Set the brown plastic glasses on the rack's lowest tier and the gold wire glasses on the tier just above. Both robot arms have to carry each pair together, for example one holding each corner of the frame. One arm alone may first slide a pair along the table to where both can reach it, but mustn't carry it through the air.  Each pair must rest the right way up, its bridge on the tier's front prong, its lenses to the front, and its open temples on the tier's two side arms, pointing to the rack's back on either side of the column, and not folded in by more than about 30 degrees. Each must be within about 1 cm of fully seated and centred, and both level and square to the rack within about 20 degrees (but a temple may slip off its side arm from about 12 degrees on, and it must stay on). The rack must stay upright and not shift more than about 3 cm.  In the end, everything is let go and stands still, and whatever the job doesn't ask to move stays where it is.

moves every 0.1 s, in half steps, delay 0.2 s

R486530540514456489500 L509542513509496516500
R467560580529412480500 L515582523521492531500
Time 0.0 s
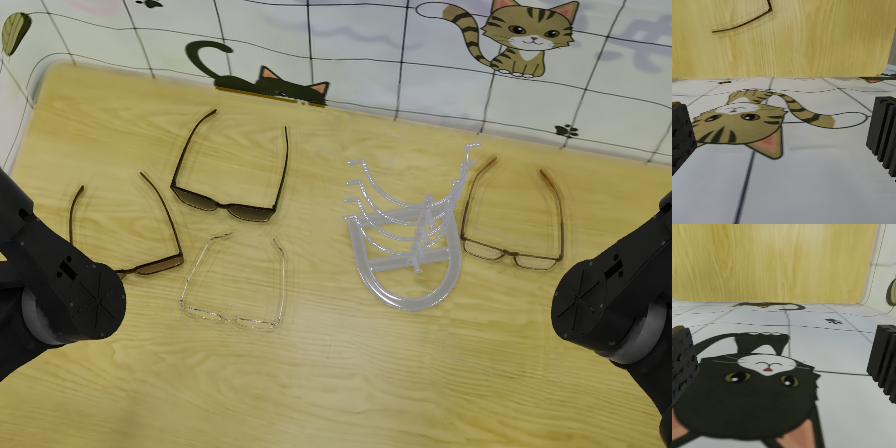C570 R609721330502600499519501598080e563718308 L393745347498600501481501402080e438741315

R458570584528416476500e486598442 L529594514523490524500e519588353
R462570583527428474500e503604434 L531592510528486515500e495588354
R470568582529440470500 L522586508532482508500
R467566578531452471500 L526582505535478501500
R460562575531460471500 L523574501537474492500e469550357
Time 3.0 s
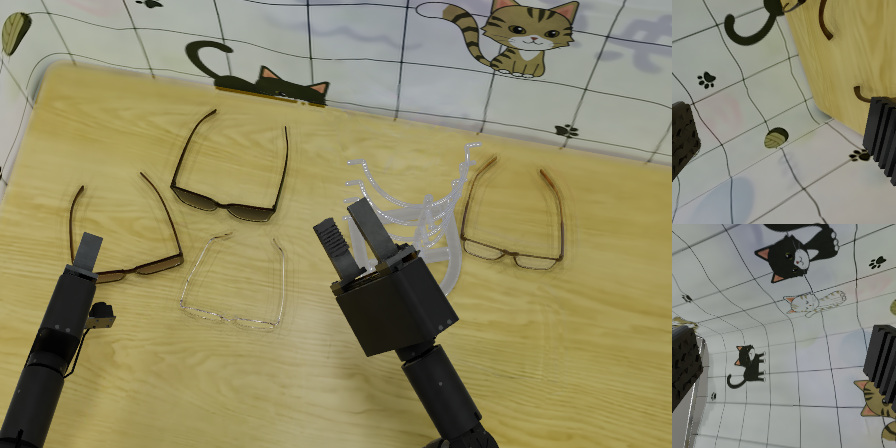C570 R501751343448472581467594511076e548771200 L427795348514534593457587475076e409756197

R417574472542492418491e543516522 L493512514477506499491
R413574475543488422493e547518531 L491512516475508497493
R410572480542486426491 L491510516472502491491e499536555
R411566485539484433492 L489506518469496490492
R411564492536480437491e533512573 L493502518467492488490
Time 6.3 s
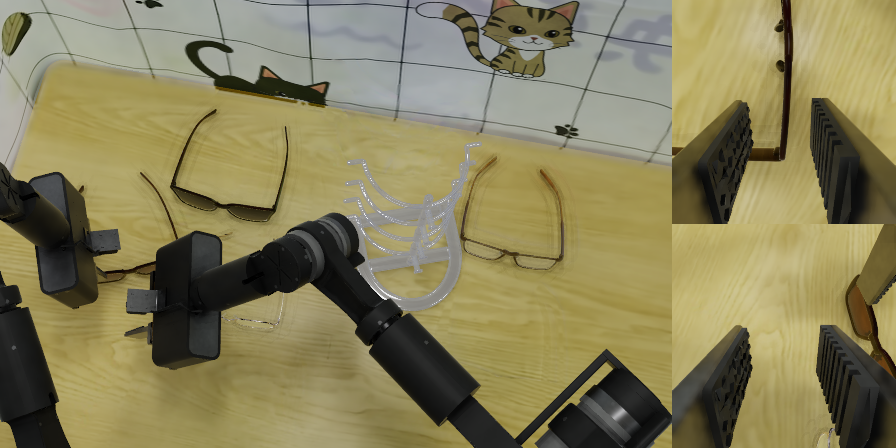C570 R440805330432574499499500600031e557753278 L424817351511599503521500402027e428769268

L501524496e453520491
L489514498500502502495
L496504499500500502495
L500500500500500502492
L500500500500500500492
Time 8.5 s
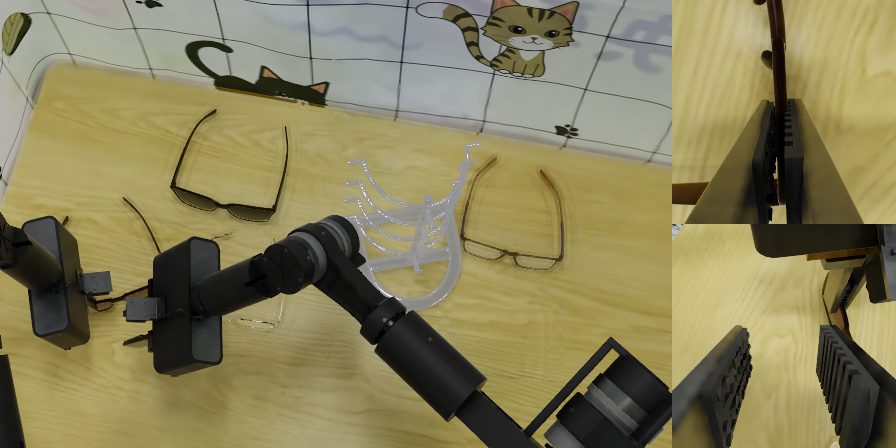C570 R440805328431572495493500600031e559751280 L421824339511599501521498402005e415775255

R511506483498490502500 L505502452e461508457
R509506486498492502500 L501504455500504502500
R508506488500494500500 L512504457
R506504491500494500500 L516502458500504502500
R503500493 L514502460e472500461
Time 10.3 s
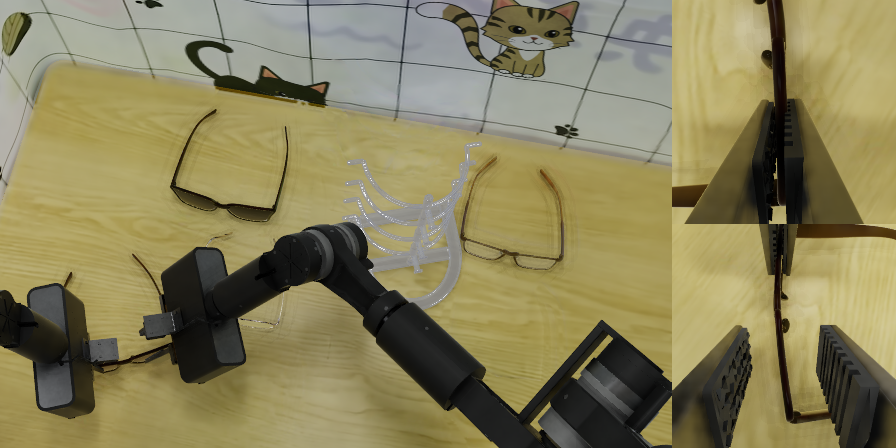C570 R444818325434574485476499597031e557748282 L424824319511599502518500402004e406775235

R499514494500504498486
R500502492500512498486
R501500494502506500479
R503504495500500500482
R500500500498502500495
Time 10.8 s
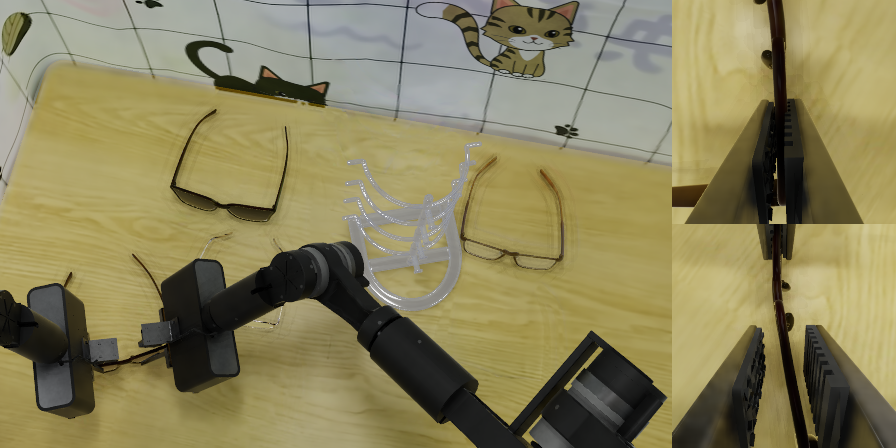C570 R442822324433574488481499598012e556750280 L424824319511599502518500402005e406775235

R500500500500502500495
R500502498500500500495
hold
hold
hold
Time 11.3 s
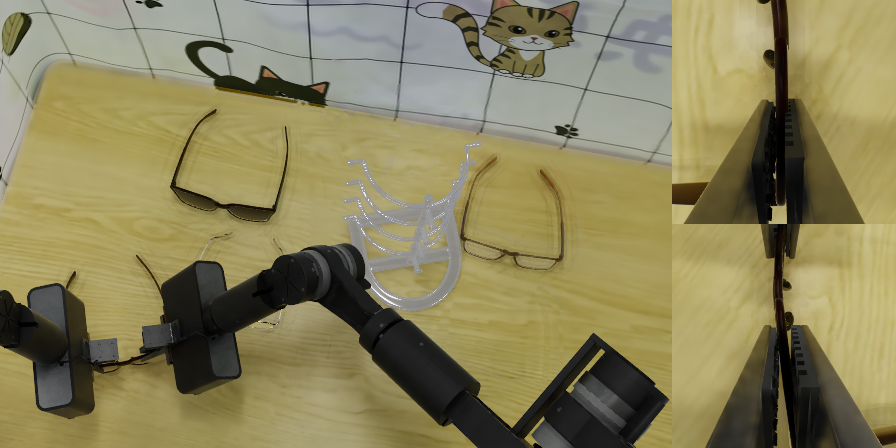C570 R442822324433573488480499598006e556750280 L424824319511599502518500402005e406775235

hold
R507492503500494498505 L505492497500492500500
R511484504499486496500 L513484495500484498500
R527470511501478494500 L533470493501478494500
R540460514501474494500 L547460492503474493500e517496494
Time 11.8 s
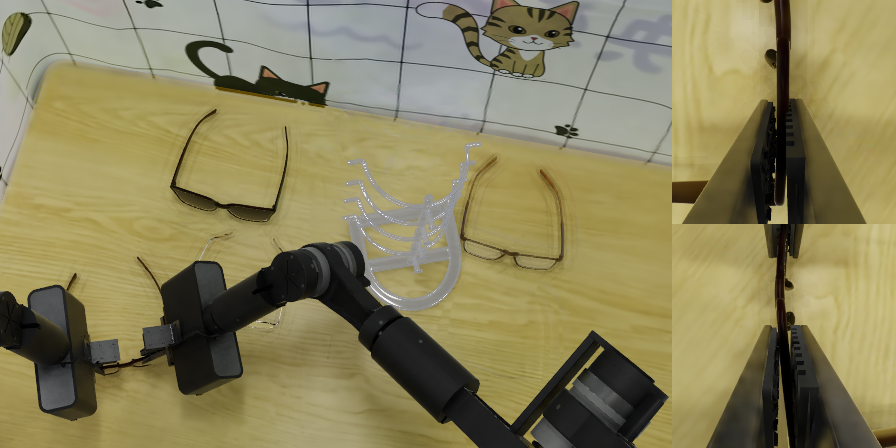C570 R443821323434574485477499597006e556749281 L425824319511599502522500402005e408774234

R566450515503470495500 L580450490504470489500e530490488
R591444514502466498500 L598444490504468489500
R608454511502468498500 L619448484504468489500
R612462508502472498500 L628454478506470489500
R598476502502478498500 L610466478504478491500e543474469
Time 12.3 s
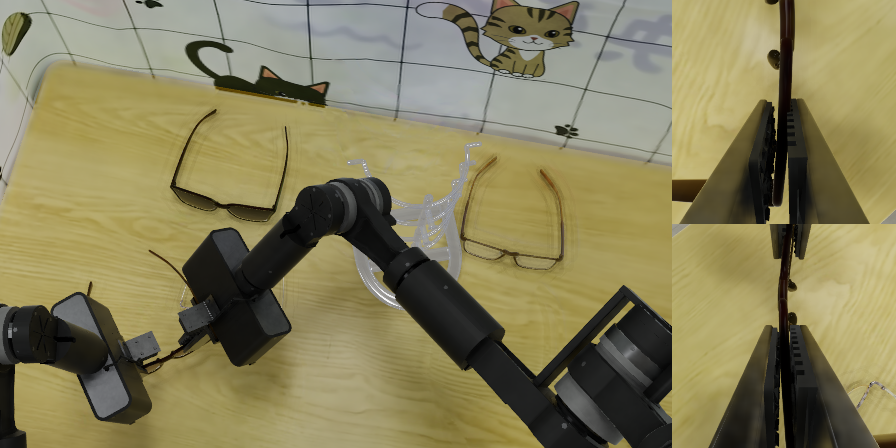C570 R459809324444576467449500586005e562742290 L444812316516598508549499413006e418770230

R582484502502484498500 L592476479501486494500e520488486
R561490500502490498500e551492512 L561486488502494498500
R545494501e544494507 L545488493502496498500
R527500503 L524492495e491508508
R509502502 L507496496e482514512
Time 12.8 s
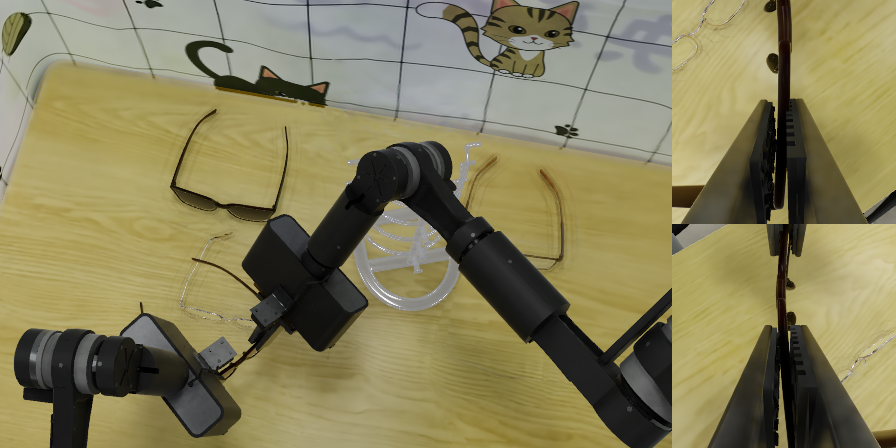C570 R480803323451577458435500576005e576740294 L466805312519597515563499423005e429764224

L496502503
hold
hold
R500500500500498500500e495506495
R496498499500498502500e482520483
R491496498e469536470
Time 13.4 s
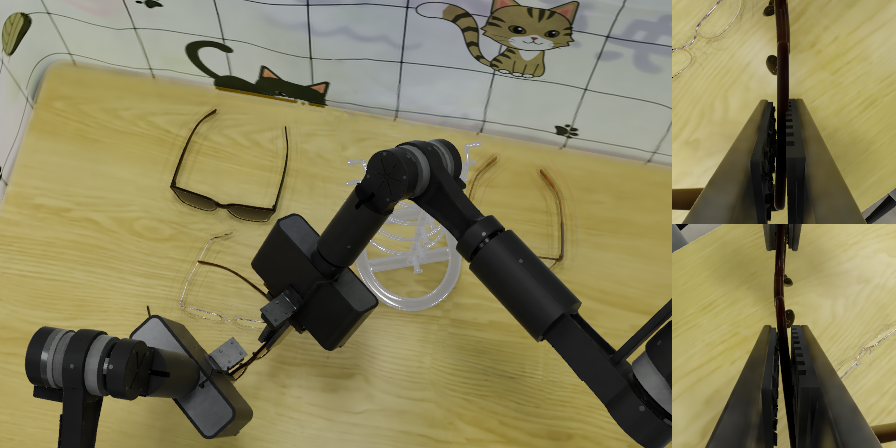C570 R482803323452577458434501575006e578741294 L469804311520597515564498423005e428765225

R494498499e461542461
R498500502e462538463
R500502500498504500500e476526474
Re491510487
hold
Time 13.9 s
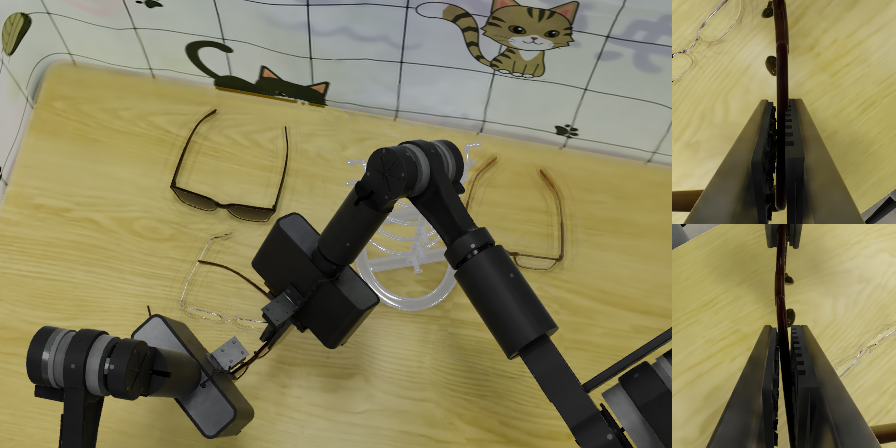C570 R482803323453577458434500575006e571748287 L469804312520597515564499423005e428765225

hold
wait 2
R498498502e493504493
R493496504502500502500e472512481
R489496504e451520469
R494498501e441522461
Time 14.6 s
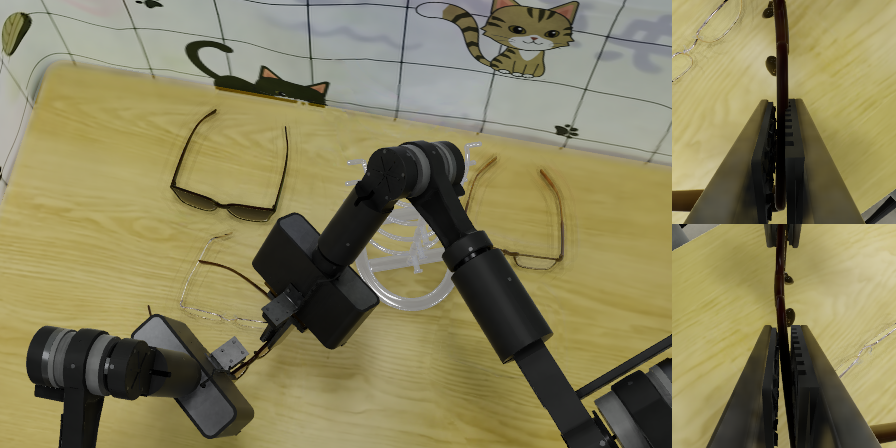C570 R482803324453577458434500575006e568749285 L469804312520597515564499423005e428765225

R497498496e445518462
R499500496496504501500e462512473
Re483504489
hold
hold
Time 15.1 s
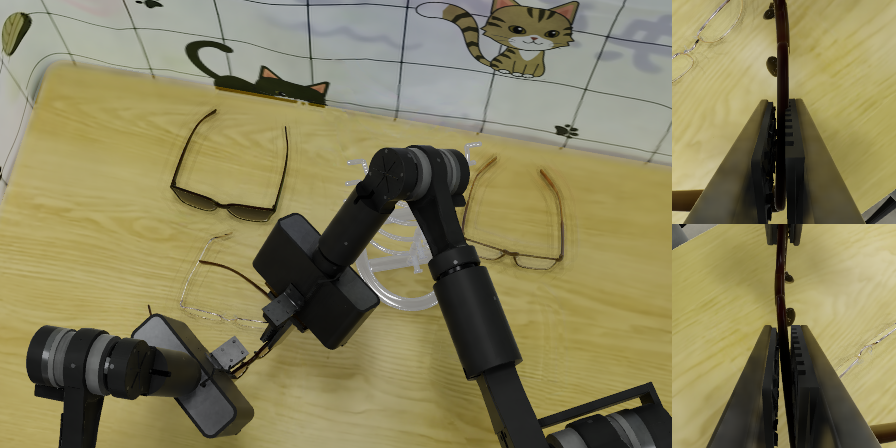C570 R483803323452577458434501575006e557753278 L469804312520597515564499423005e429765225

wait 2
R519498494 L519496494
R538494486502502500500 L538494488502502500500
R561498477 L559494478e494506501
R574500471e570538473 L571494469502502498500e493506504
R561502479e566526482 L555496481
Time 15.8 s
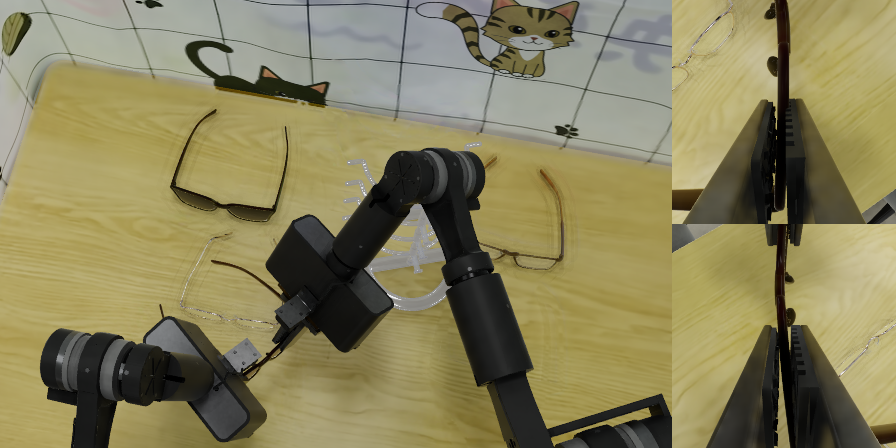C570 R488802322452577459435500576006e560756275 L475803310521596516564499423005e430764224

R549506488 L540498486
R523504493 L521498492e491508508
R508502498 L507498496e484512509
hold
hold
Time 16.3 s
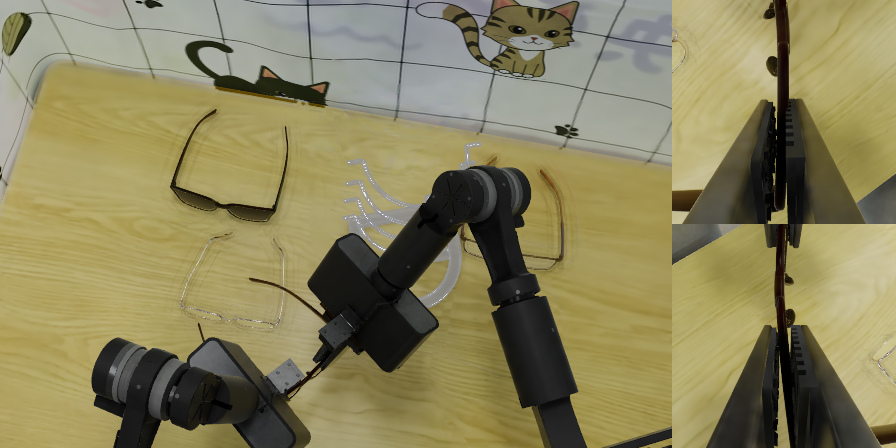C570 R499801317452577458435500576006e570762271 L485803305521596516563499423005e429765225

hold
R499500504e491502496
R496498509504500501500e465502489
R494496509e438502478
R493496506e419498474
R494498499e417494472
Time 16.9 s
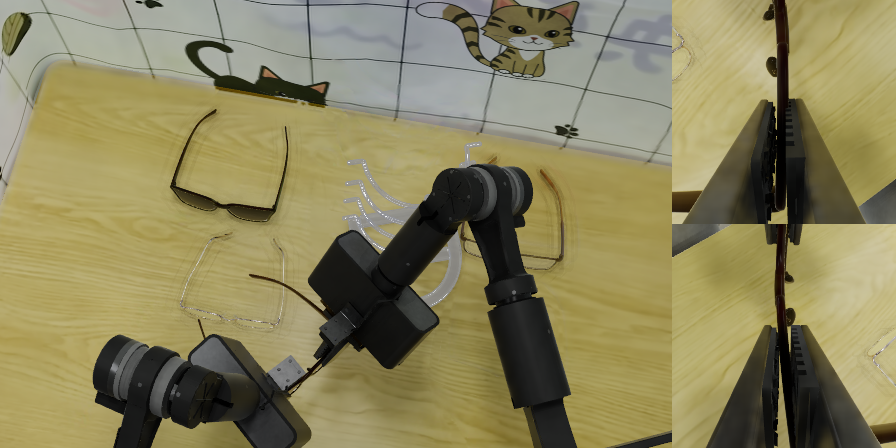C570 R499801318452578459434499576006e565762270 L485802306521596517563500422005e429766226

R496500491496502503500e430492476
R498500490494502501500e454494485
R497498496e480496494
hold
hold
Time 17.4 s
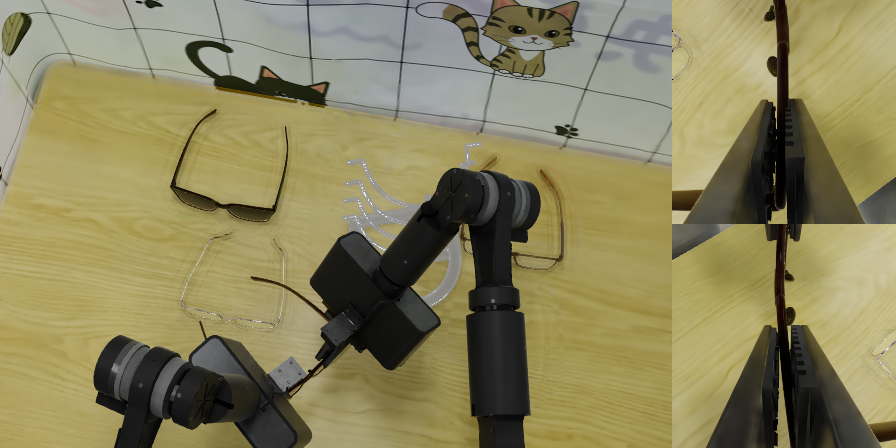C570 R499802317452577458435501576006e549761264 L486802306521596517563500422005e429766226

hold
hold
R534500489499508504500 L533502493502506498500
R570498475496514509500 L565502487503514495500
R598506468492522510500e570548453 L588502482505522493500
R610510467492528510500e581550445 L602502481506526491500e511504524
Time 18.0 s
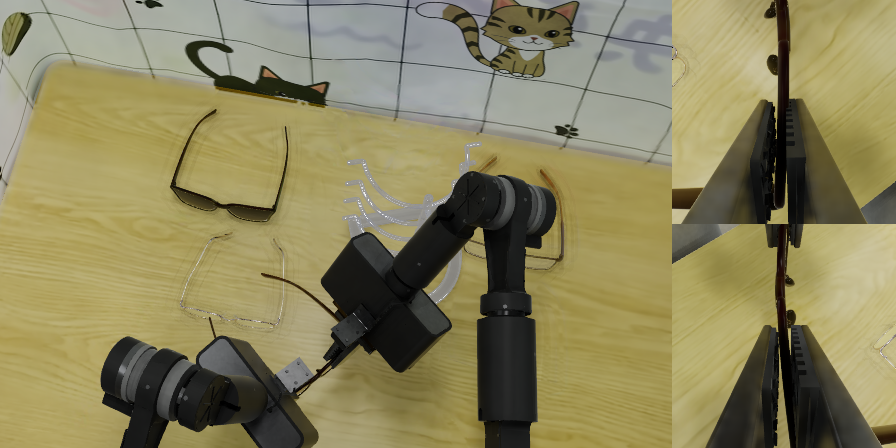C570 R504801316448576460438500579006e551763261 L490803305523596517561500420005e429766227

R622516467493532507500 L605506485506532489500e504512538
R620516467493538507500 L604508491507538486500
R592518483496540503500 L580508510509538482500
R567518501498540500500 L555508528506538480500
R534518536502530500500e515508483 L523512561509528482500e453538597
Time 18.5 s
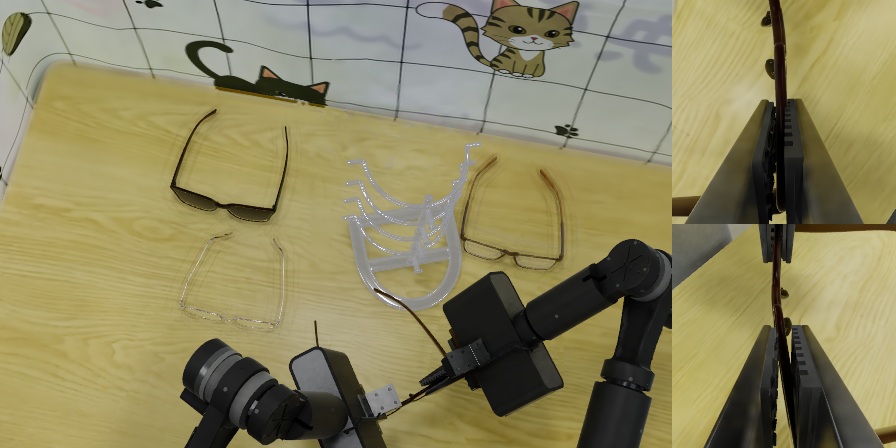C570 R532802308432568473463500593006e566773248 L516805301538591513535499406004e431767234

R509520564505522497500e514500509 L499516586511520482500e438540607
R500520588509512494505 L486522609515514485500
R495520605511504494500 L487522615513504485500
R497514603509498496500 L491518606512500489500
R499508594510496498500 L493514595511498492500e476506564
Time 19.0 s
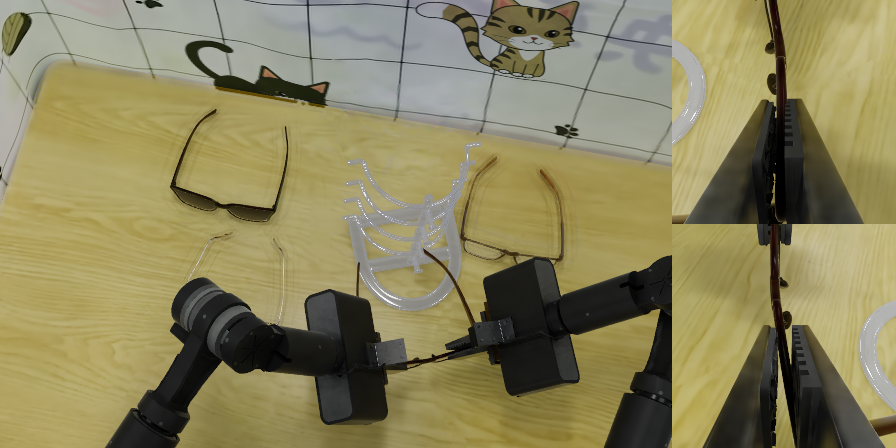C570 R538808324429570492485496599007e569774248 L521809320557581511514503401005e421774254

R498504580507496496500 L496506580507498494500e479504559
R496500568505496497500e524476556 L492506569505498497500
R498496539e521486531 L495500538
R502498510 L498500511
hold
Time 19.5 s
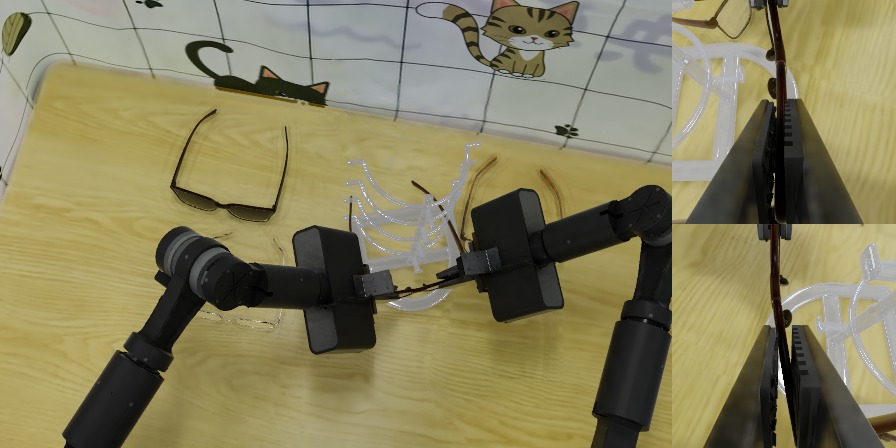C570 R537810345431573495483490598006e572768264 L520811341562576517516509402004e417775267

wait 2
R501500504e490498502
R502498508502500500500e463490510
R500494508e435484513
R497494505e424476516
R493498497e429476514
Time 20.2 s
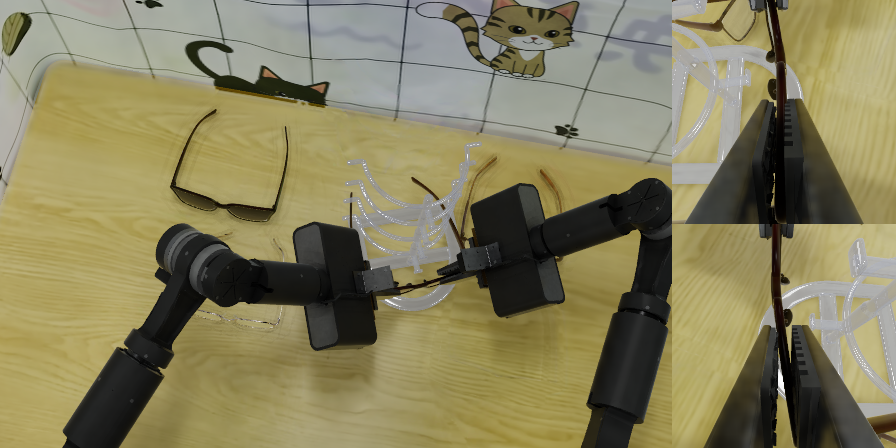C570 R537811346432573494481490598006e568766266 L520811341563576517517509402004e417775268

R491498496498502502500e453484508
R493498497e482492504
R496498501
hold
hold
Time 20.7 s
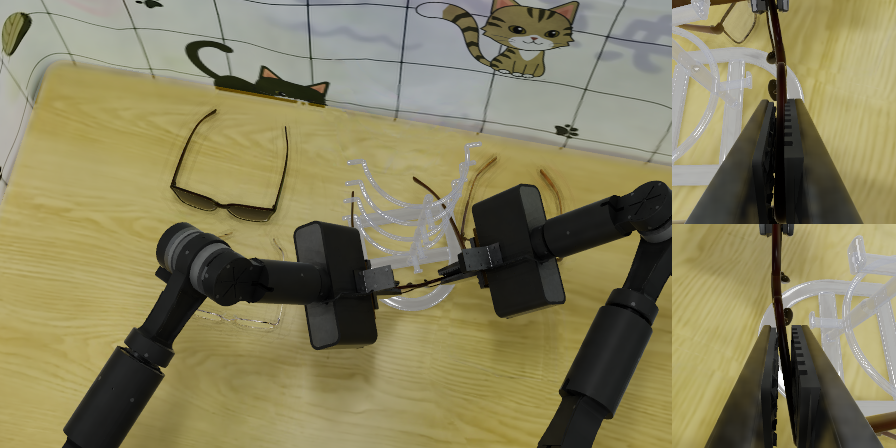C570 R537811345432573495482490598006e557762269 L521810341563576517516509402004e417775268

hold
R500494502498500500500 L499504506
R500490502496500499500 L497508513496500501500
R503494514496500499500e533502512 L498506519
R503496526496500501500e545500519 L501500526496498499500e493496538
R503506526 L500504529e487498537
R500512529502498500500 L493512534504500501500
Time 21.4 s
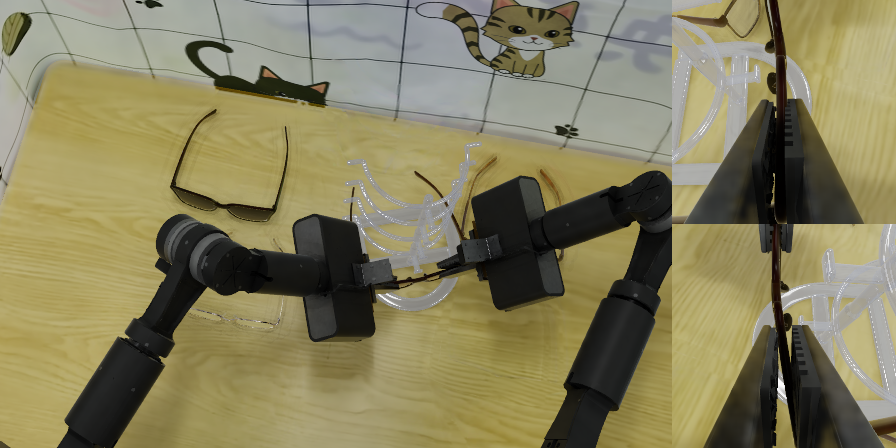C570 R537809348432573494483493598006e559761271 L520812344563576515516507402005e417775271

R496518521504498499500 L495518526
R497522515504500499500e529506500 L497522517502500502500
R498520511e534508497 L496520511
R505520505 L498518509502500500500e486502511
R503510504 L499510504e488502511
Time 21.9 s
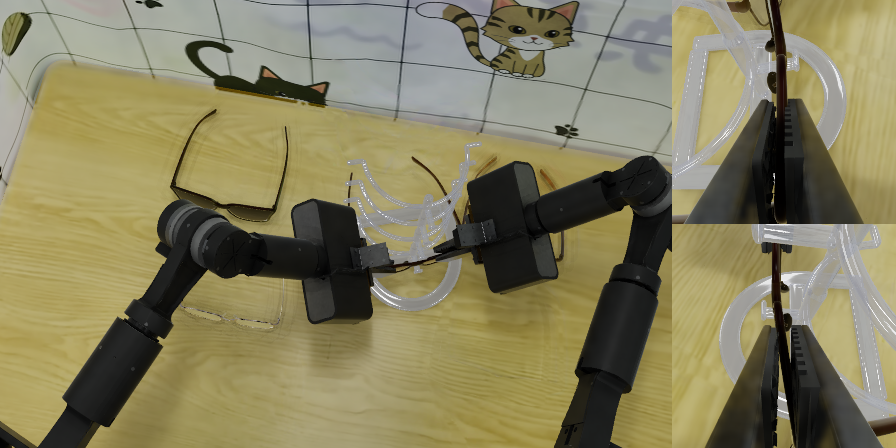C570 R536813354432573495483491598006e565760274 L519816350562577517516508402005e415774276

L496502503
hold
hold
hold
R500500500502500502514 L500500500500500500514
R500500502502500502513 L500500500500500500514
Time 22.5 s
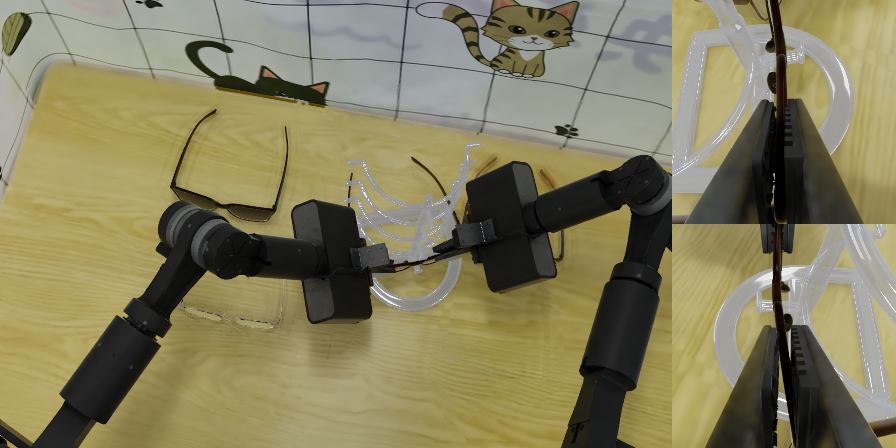C570 R536815354432573495482491598006e567761274 L519817351563576517516509402004e413775277

R502494502 L498490498
R506484501 L497482496
R514472499e526506499 L493464495
R520464500e530506498 L489450494
R515484483502506500500 L473470497516486509500e481510477
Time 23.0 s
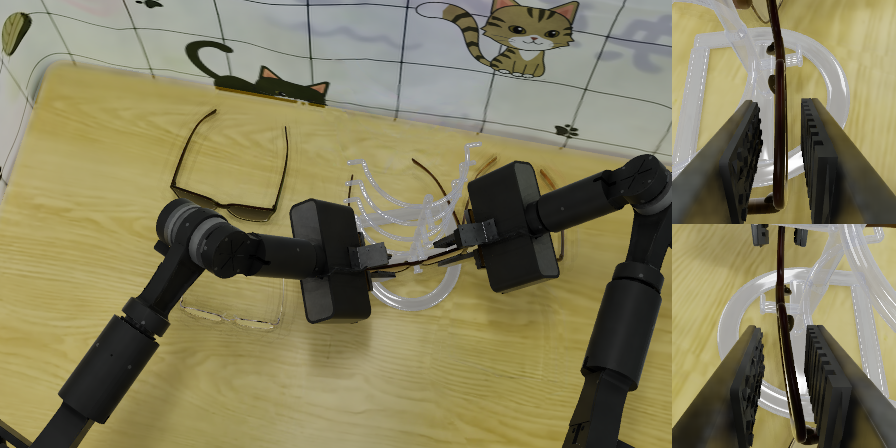C570 R537812354431572495482491598019e567761273 L519815350562576517516509402018e413775277

R498498468503516505500 L456492497530474516500e475516446
R483506446507522507500 L435498481542474524500
R477506437512524508500e466552382 L421494473551472530500
R455508428516526507500e457548358 L401488455551484539500
R441512422519526502500 L382486444548492547500e463502369
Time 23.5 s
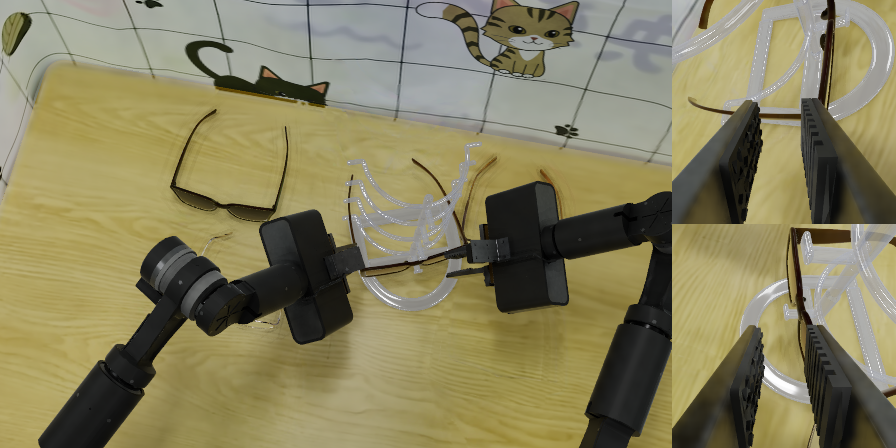C570 R538808347429570507496485599019e565768260 L505808352544575549532539413018e408778266

R408508431515522503500 L370488445519506555505e476498401
R382504444511518502500e435498372 L370494435486514560505
R363498467498512500508e452490426 L388488470456514546505
R353500481485506499508 L401498486428514535500e574490575
R358494503480502502505 L435498509425512501500e569486590
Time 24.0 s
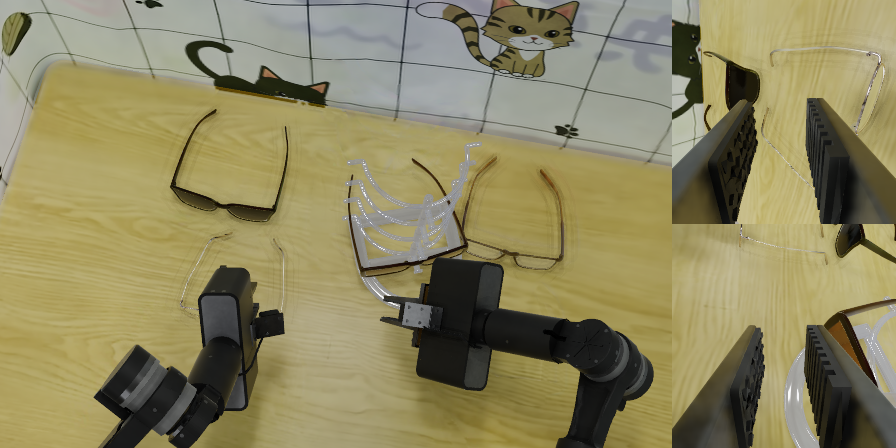C570 R516810333433567531517473595022e549773229 L472806337508580559500560420024e401779247

R364490512473500506500e464474554 L467504517425508472500
R391490516476500503500e492484559 L478510521446512454500
R419494512484496499500 L494510520463512438500
R438496508487498498500 L491516506474512442500
R451494508492498500500e513498534 L497514505486510444500
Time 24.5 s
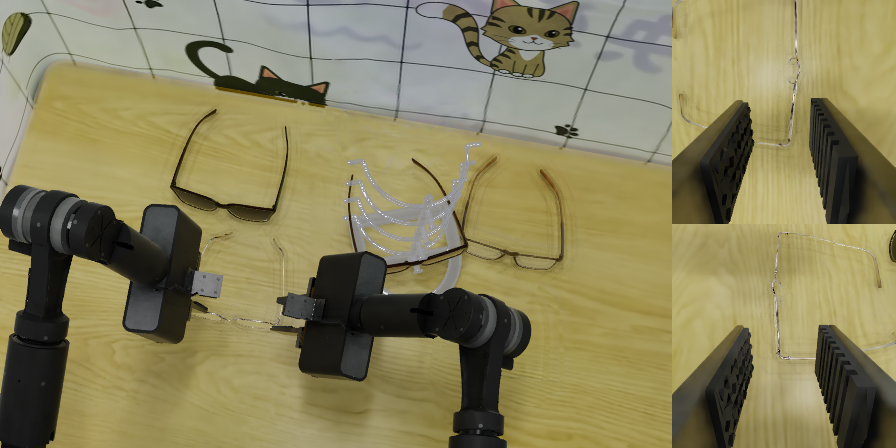C570 R484811333434573518520494598029e539767234 L460807338530596500485505401026e411776266

R475496505e525506521 L496510499492504469500
L493508497
hold
hold
hold
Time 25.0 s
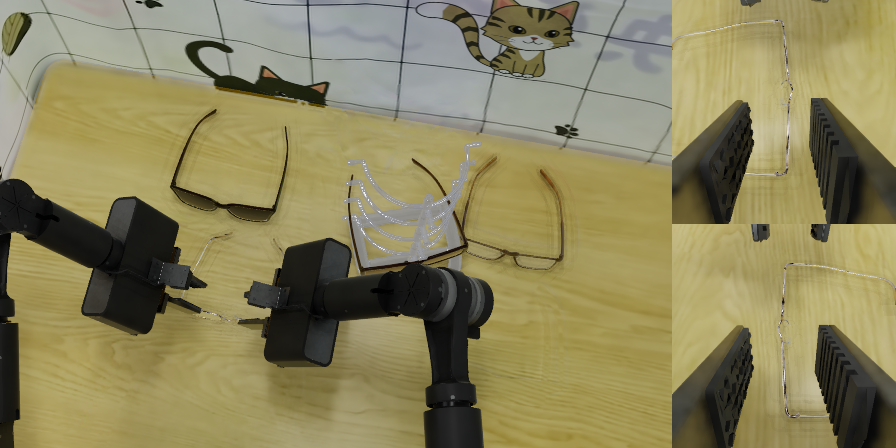C570 R475810335434574513519500598029e539766241 L459810338556582488480499402026e407777266

R500522500499500496495 L502522498
R500544502498502490495 L503546493
R500554500499500494500e541516510 L502558491
R500556498e556522513 L501562494
R510552498 L499546496
R506532499 L499530496
R500512500500500498475e528508509 L500514498500500500474
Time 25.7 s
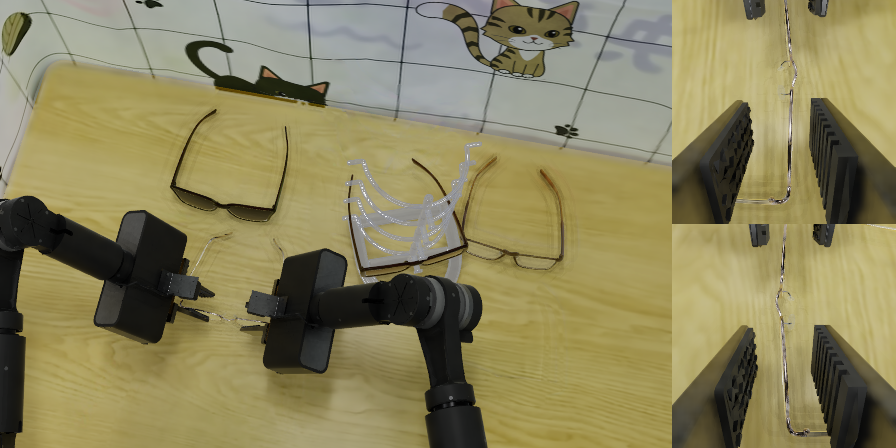C570 R475822335437576513519500598025e545768243 L460821338557581488480500402026e406777263

R500502500500500500475e526508509 L500504498500500500474
R504502501502498500492 L500500500500500500491
hold
hold
hold
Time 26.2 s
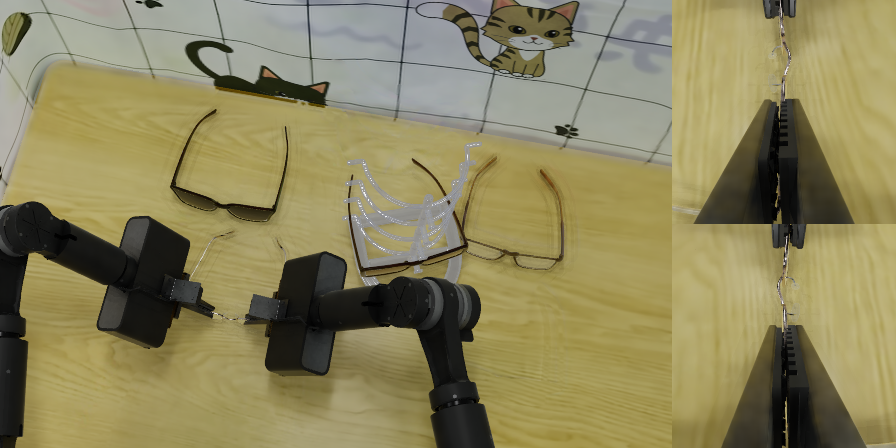C570 R475824335437576513518499598001e550769244 L460824338557581488479501402002e406777261

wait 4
R509488496499492496505 L506488489500492500505
R518476490499482494500 L514474479500482500500
R530462486501474494500e556502546 L528462466500474500500
R539454480499470494500e570502551 L538454456500470500500
R554452477496464493500 L548448445496468499505
R556444474494462493500 L557442439491466498500e529482423
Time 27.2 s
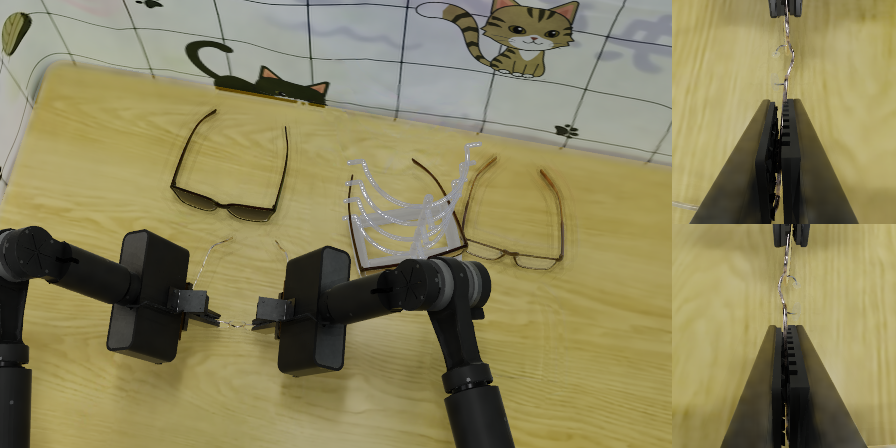C570 R479818331438578502505501600002e556769250 L464818332557582496495499400003e410776252

R553446479491460496500 L557446441487462497500e520482429
R549454482487460497500e541466579 L552454444485464497500
R544464485491462494500e537466572 L549464449489466496500
R543474489495464495500 L548472454491468496500e518472429
R533480489498470498500 L543480459495474497500e496482440
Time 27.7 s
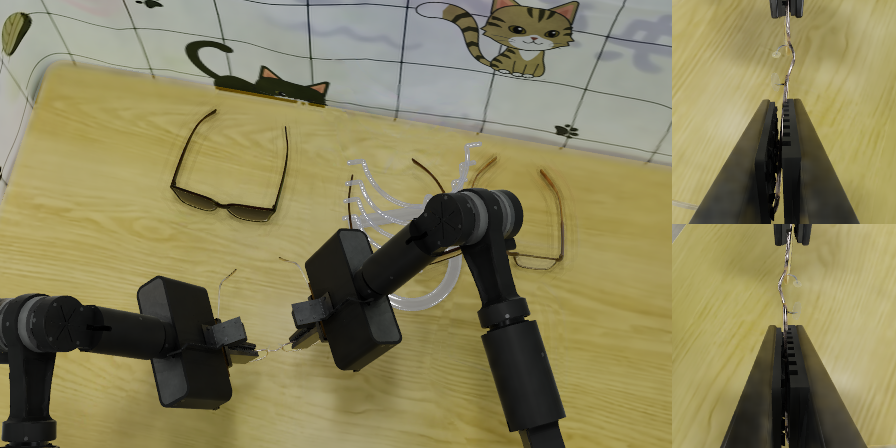C570 R492804323446579472469512594002e567764266 L477804319557581509531489406003e420770232

R529486490500476498500 L534488467500478500500
R517494494502486500500 L520494476500490500500
R506498501 L508498488e491500494
Le487508505
hold
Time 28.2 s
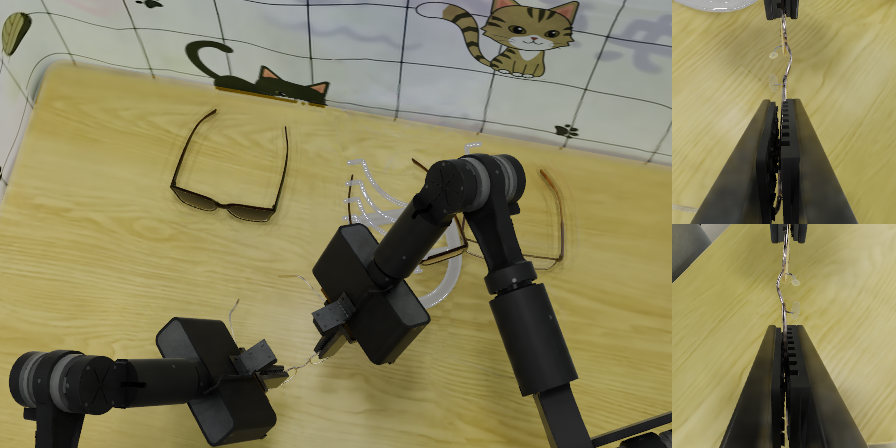C570 R499801319454579459449514585002e571759274 L486800312556581518550485414003e423764218

hold
hold
R498500502e481502496
R497498505e443504479
R496498501e416504468
R495500495e431502471
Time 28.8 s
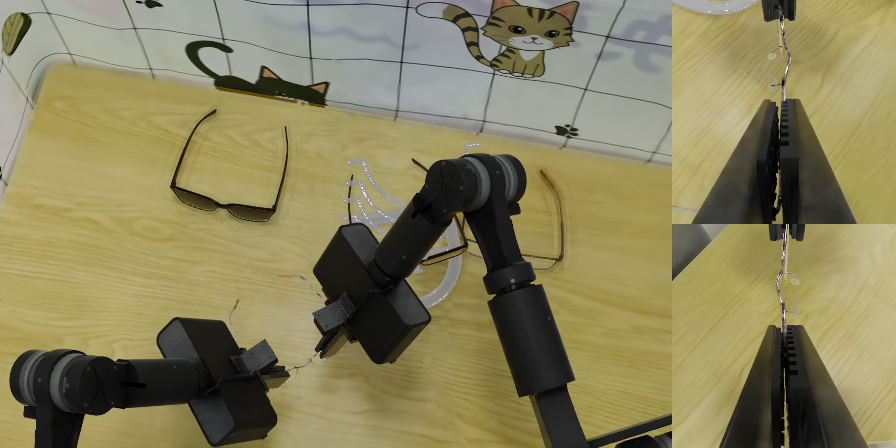C570 R499801320455580459449514585002e568760273 L486800312557580518549485414003e422765219

R493498495e467500486
R496498499
hold
hold
hold
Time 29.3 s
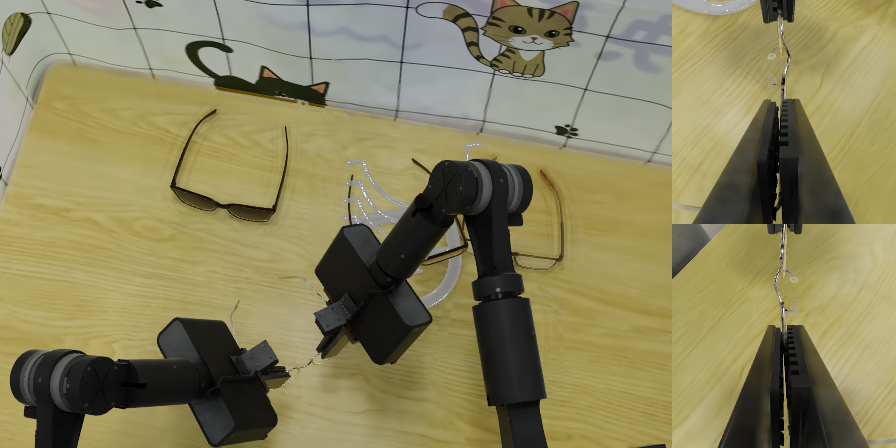C570 R499801319455579459449515585002e556760268 L486800312556580518549485414002e422765219

R496498503e481496498
R495498507e440488488
R496498501e414480479
R493496493e430482480
R491496496e467492490
R496496499
hold
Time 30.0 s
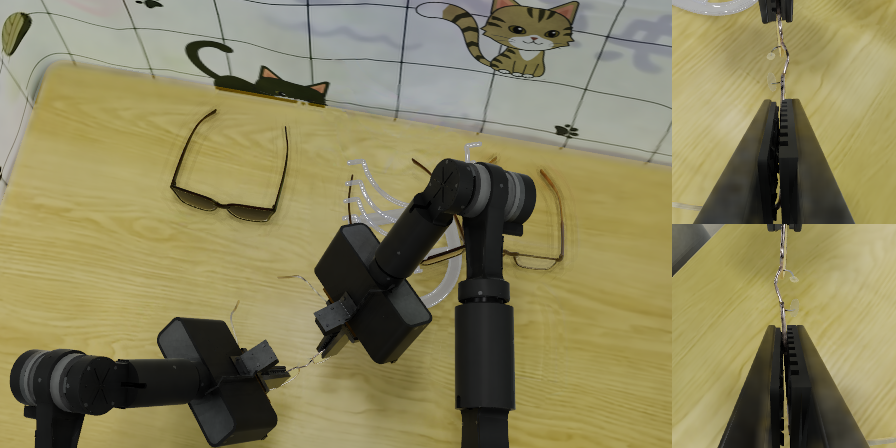C570 R500801320455580459449515585002e544758265 L486800312556580518549485414002e422765219

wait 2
R519494492500504500500 L519494494500502500500
R538488484 L540488488500506500500
R566492482500510500500e557538480 L565488489500510498500e500514529
R585496485498516502500e577546476 L584492491502514498500e499520543
R615504485498520502505 L604496497504520497500
